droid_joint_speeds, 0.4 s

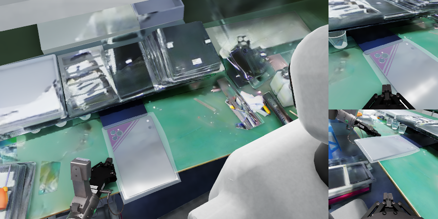R joints -49 51 -33 -120 -7 -13 -10, 155 -50 38, 59 72 -37, 80 -59 12, 0. L joints 31 56 12 -96 -43 -15 -24, 359 261 13, 70 -62 -36, -62 -78 12, 0. Camera -5 251 846, 47 -23 -85, -45 -89 0

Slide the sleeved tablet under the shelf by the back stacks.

[0.00, 0.00, 0.00, 0.00, 0.00, 0.00, 0.00, 0.99, -0.01, -0.04, 0.05, -0.08, 0.06, 0.05, 0.09, 0.99]
